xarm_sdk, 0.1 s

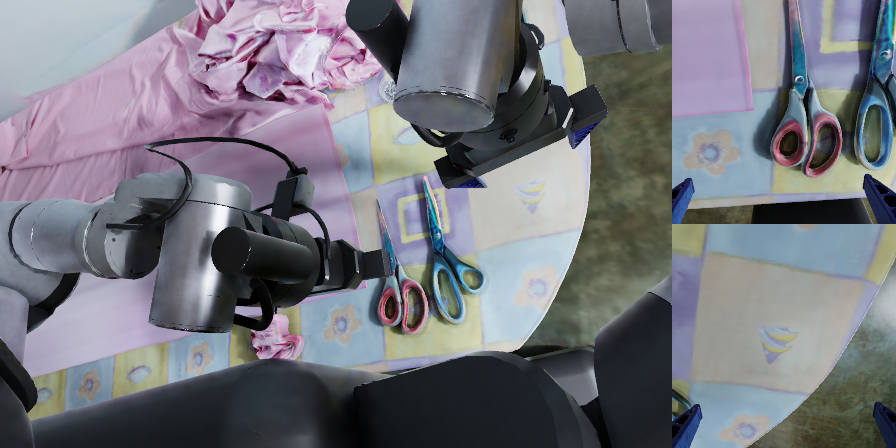R 254 -257 122, 0 0 -100, 7 -100 0, 103. L 189 -6 122, 2 0 -100, -13 -99 -1, 102. Camera 77 -264 708, 28 39 -88, -23 -86 -45
right.set_servo_cartesian([254.1, -256.7, 121.6, 179.9, 0.0, 4.0])
right.set_gripper_position(843)
left.set_servo_cartesian([189.4, -5.9, 122.1, -179.6, -1.4, -7.6])
left.set_gripper_position(838)

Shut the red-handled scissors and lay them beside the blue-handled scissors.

finish()
